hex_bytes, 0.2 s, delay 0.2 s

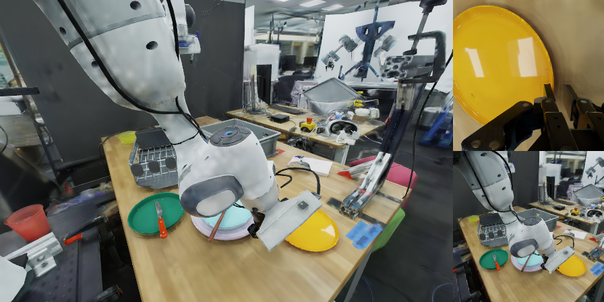R 122 419 353, 36 91 18, -83 41 -39, 17. Camera 447, -2 43 90, 100 5 0

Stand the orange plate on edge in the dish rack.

80080281B800800800CE6
